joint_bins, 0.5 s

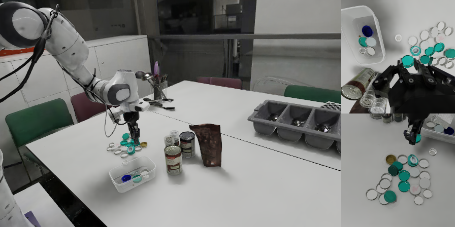R joints 13 24 -3 -122 4 145 30, 557 106 93, -3 0 -100, 36 93 -1, 39. Camera 47 -666 633, 64 64 -42, 68 -73 -8

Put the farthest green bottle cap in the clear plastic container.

111 96 121 67 130 157 88 0
